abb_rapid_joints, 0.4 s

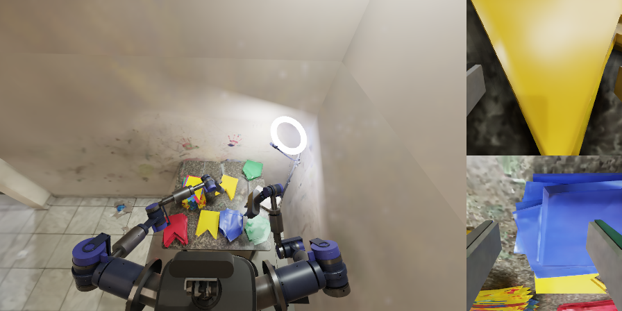R joints 122 -91 -85 -99 19 122 119, 412 -167 148, 5 31 -95, -99 10 -2, 50. L joints 32 92 -28 -45 -43 63 -15, 641 22 31, 28 -25 -93, -68 -73 0, 78. Camera -96 -66 1356, 63 -1 -78, 1 -100 2
T_ROB_R: MoveAbsJ [121.5,-90.8,-85.5,-99.4,19.1,122.2,119.0], vmax, fine, tool0;
T_ROB_R: g_MoveTo 50.5;
T_ROB_L: MoveAbsJ [32.2,92.0,-28.0,-45.4,-42.9,62.7,-15.4], vmax, fine, tool0;
T_ROB_L: g_MoveTo 77.9;

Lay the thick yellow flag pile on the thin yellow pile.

T_ROB_R: g_MoveTo 50.3;
T_ROB_L: MoveAbsJ [32.4,92.1,-27.9,-45.2,-42.9,62.3,-15.4], vmax, fine, tool0;
T_ROB_L: g_MoveTo 78.1;
